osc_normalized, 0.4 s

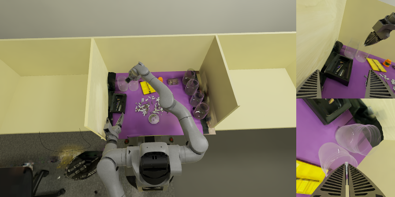R 712 139 137, 39 20 -90, 62 66 42, 5. L 348 265 157, 92 1 -39, 14 -94 30, 119. Camera -121 33 1352, 46 -2 -89, -4 -100 0

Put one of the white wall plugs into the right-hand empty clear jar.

[0.006, 0.001, -0.015, 0.000, 0.000, 0.000, 0.98, 0.000, 0.000, 0.000, 0.000, 0.000, 0.000, -0.98]
